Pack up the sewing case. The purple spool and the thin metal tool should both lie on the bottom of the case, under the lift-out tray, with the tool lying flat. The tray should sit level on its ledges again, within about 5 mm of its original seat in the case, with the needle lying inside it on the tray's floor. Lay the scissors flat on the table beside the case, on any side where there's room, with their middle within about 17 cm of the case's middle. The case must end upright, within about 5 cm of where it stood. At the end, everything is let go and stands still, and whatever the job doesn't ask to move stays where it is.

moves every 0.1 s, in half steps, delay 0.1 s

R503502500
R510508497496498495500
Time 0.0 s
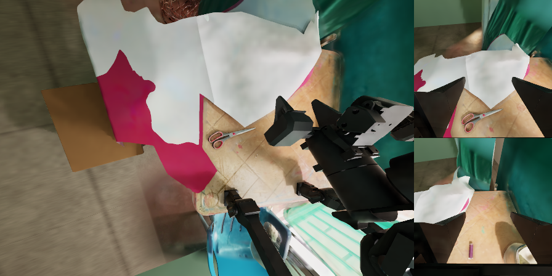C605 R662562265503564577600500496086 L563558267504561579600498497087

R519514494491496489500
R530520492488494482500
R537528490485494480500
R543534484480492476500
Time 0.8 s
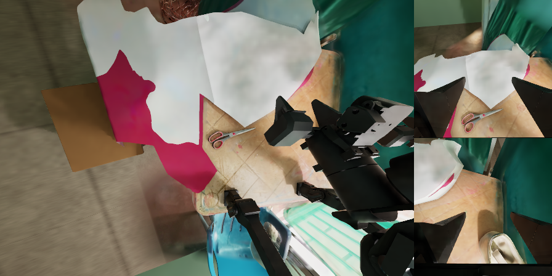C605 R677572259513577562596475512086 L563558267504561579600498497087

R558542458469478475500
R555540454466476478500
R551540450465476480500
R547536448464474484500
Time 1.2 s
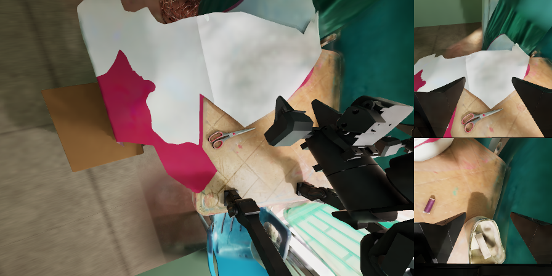C605 R688580250517587546588465534086 L563558267504561579600498497087

R543534447467472488500
R540532445469472492500
R533526447472472495500
R527524448474474499500
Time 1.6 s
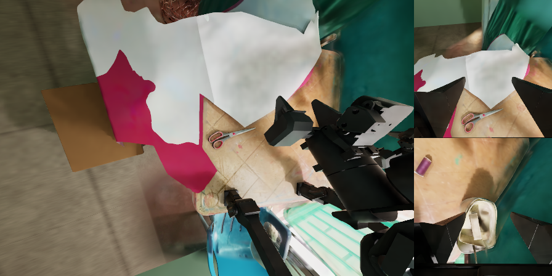C605 R696587239516595528576470557086 L563558267504561579600498497087

R522520452477476501500
R519516457479478502500
R514514463483482503500
R511510471488486503500
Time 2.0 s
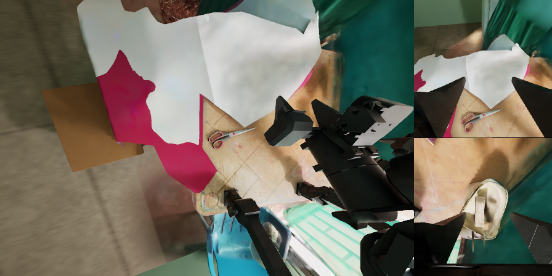C605 R700590230512598515566481573086 L563558267504561579600498497087

R507508480490490503500
R504504488494492501500
R502500497
R501500498
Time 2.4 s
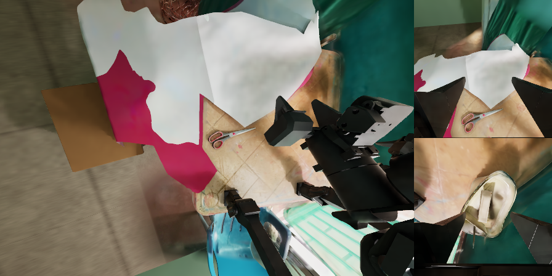C605 R701592226509599510561486578086 L563558267504561579600498497087

hold
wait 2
R500510500500506500484
R499518502500512500485
R496524502499516502479
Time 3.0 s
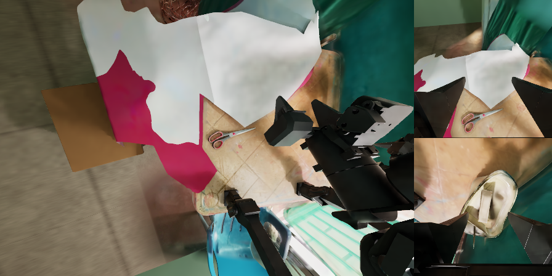C605 R701593226509599510562486577069 L563558267504561579600498497087

R497522500500516500491
R497522500500514500477
R499522502500512500494
R499522502502508501491
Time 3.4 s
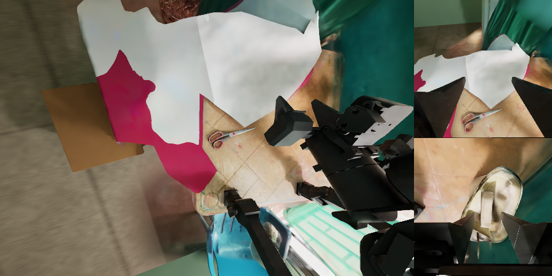C605 R701597226510599509570487570040 L563558267504561579600498497087

R500524500500504500508
R500522500
R502520501
R500520500
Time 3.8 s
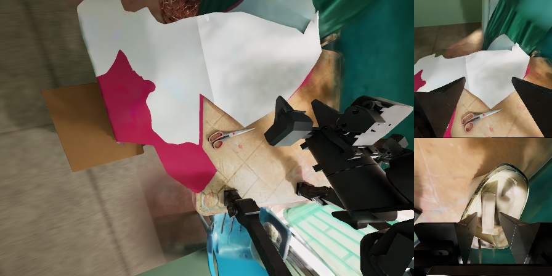C605 R700602226510599509571487569040 L563558267504561579600498497087

R502520501
R500512500
R500506500
R500502500500500500460
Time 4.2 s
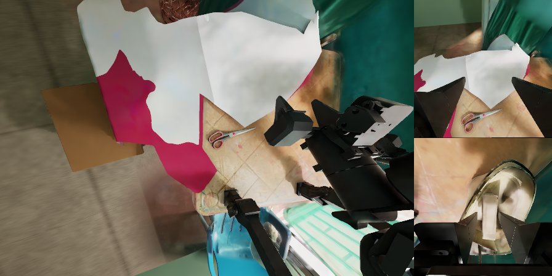C605 R700605227510599509571487569040 L563558267504561579600498497087

R500500500500500500460
R500500500500500500476
R500498500500500500479
R500500500500500500479
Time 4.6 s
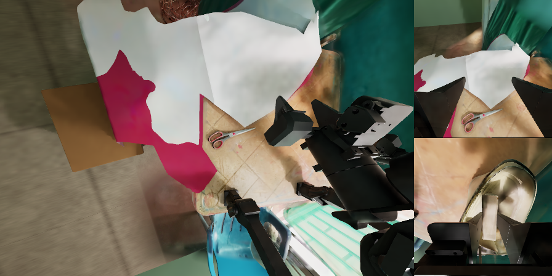C605 R700605227510599509571487569022 L563558267504561579600498497087

R500500500500500500479
R500488500
R500474500
R499450502
R499434502
R491426523
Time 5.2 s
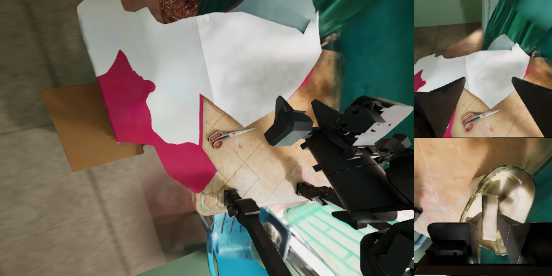C605 R701598227510599509571486569022 L563558267504561579600498497087

R484426543
R490456535
R497486510
hold
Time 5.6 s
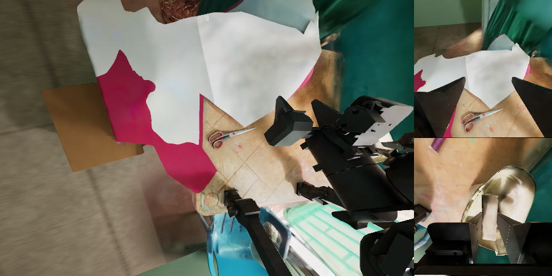C605 R699587233510599509572486568022 L563558267504561579600498497087

hold
hold
R491500516
R470502555
R437508598500500503490
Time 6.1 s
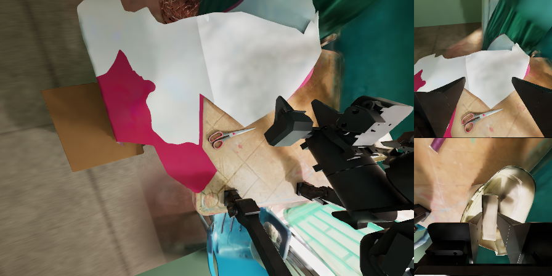C605 R697587235510599508571487569022 L563558267504561579600498497087

R404514623
R384520621
R382522600
R417516561
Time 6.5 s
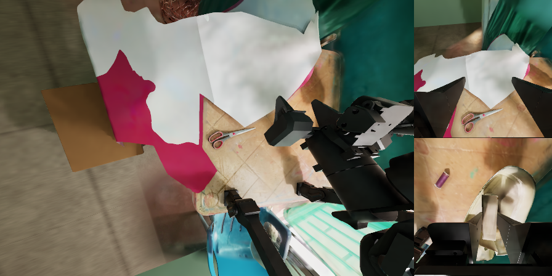C605 R678590258510599509571487569022 L563558267504561579600498497087

R465506524
R494500505
hold
hold
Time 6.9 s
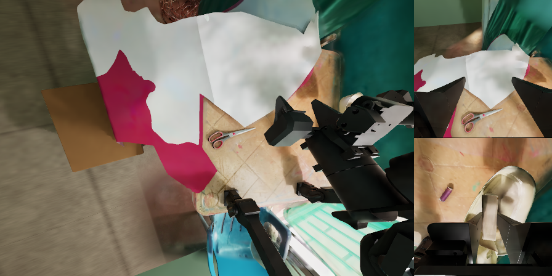C605 R671592263510599509572487568022 L563558267504561579600498497087

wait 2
R498516503
R495552514
R488594521
R483624517502500501490
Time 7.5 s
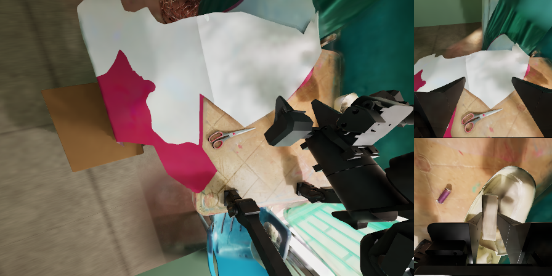C605 R670598265510599509571487569022 L563558267504561579600498497087

R481630506
R482612497
R490574493
R495530497
